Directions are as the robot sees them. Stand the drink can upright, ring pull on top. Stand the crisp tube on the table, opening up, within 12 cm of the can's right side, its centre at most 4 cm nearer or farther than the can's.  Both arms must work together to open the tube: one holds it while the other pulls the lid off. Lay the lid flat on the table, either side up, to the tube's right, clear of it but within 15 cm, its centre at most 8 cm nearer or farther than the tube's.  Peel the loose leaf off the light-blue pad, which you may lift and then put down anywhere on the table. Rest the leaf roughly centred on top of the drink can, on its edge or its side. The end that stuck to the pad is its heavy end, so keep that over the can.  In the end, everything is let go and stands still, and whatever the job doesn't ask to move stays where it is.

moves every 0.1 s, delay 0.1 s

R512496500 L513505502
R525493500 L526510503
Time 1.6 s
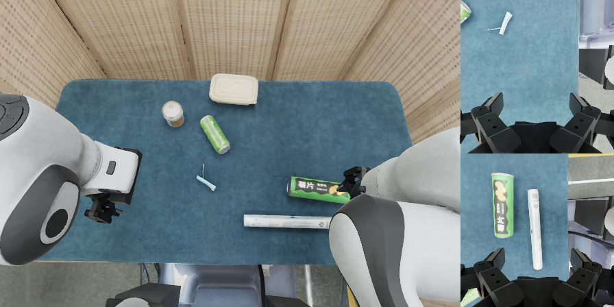C569 R563639268497600499491499400085e552553151 L442638279500600501490501401085e427554161

R537489500 L538516505
R546488499 L547521505499500500500
R548487497 L549525506
R547488497 L548527507
R546488498497499499500 L547527508497499500500
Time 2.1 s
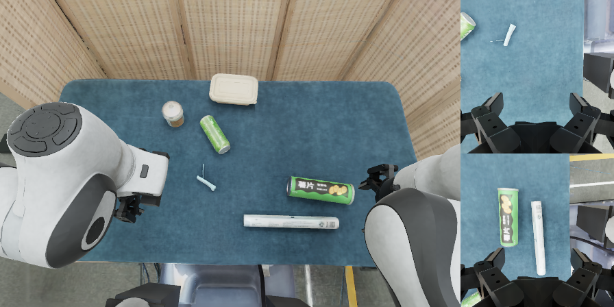C569 R575635268497600501489501401085e552553151 L454641280498600504488503401085e428553164

R546489499497499499500 L547526508497499500500
R546490500496498499500 L548525508497499499500
R547491500496498500500 L549523509497499499500
R547492501496498500500 L550522509497499499500
R548492501496499499500 L550522509497499499500
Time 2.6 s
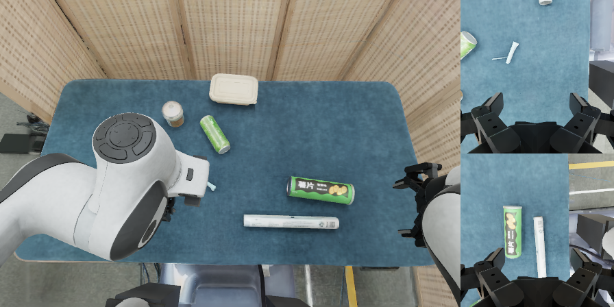C569 R590629268497600503490502401085e553552153 L470649282496600504487504401085e431549173

R548492501495499499500 L551523509496499499500
R548492500495499499500 L551524509496499499500
R548491500495499500500 L551524509496498499500
R548491500496498500500 L551524509496498499500
R536495500496498500500 L550524509497499499500
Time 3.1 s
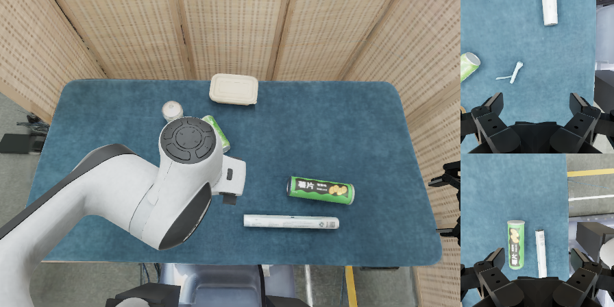C569 R605625268497600503489502401085e555550158 L486655284496600504487503401085e435547185

R523499500496499499500 L549524509497499500500
R512502499495499499500 L548524510
R507504498495498499500 L547525511
R506503498496498499500 L548525511
R506503498496498499500 L548525511
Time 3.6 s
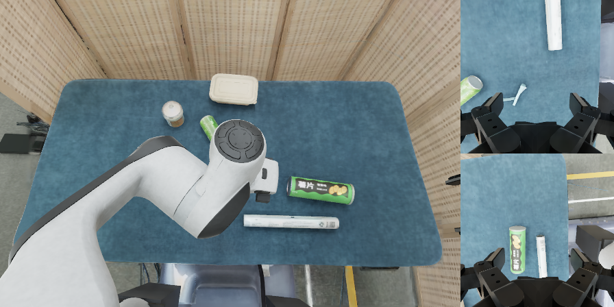C569 R611623268497600502489502401085e556549162 L503661285496600502488502401085e440546198

R505502499497499499500 L548526511498500501500
R504502500 L548526511
R503501500 L548526511498500502500
L549526511
L549526511
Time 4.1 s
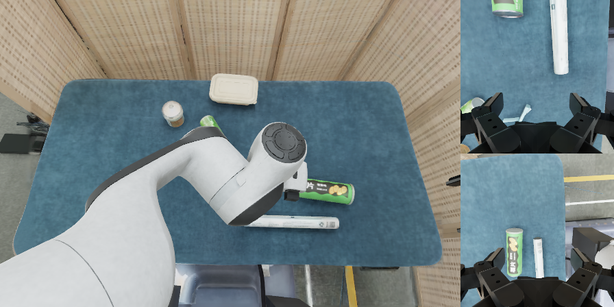C569 R613624268497600499490499400085e557548164 L519668287495600502487502401085e446549213

L549526510
L549526510499500501500
L548526510
L548526510499500502500
L547526510498500503500
